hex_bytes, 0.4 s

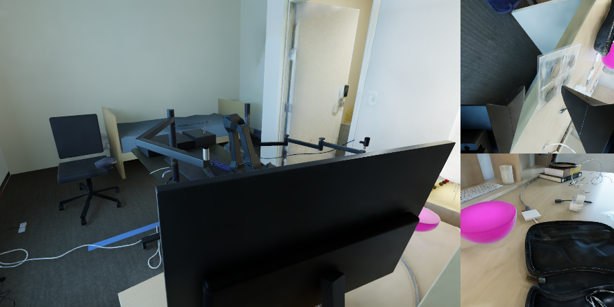R 254 589 925, 66 70 -29, 69 -71 -13, 50. Camera 603, 0 33 94, 100 0 0

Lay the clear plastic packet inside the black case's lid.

7FE7FD85E80080080068C
